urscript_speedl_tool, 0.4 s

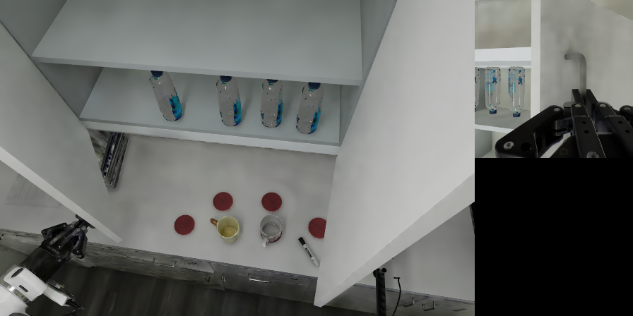R -453 803 285, 43 29 86, -89 1 45, 9. Camera 1408, -6 87 50, 100 7 0

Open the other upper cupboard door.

speedl(in_tool([0.000, 0.000, -0.001, -0.01, 0.00, 0.00]), a=5)
rq_move(255)
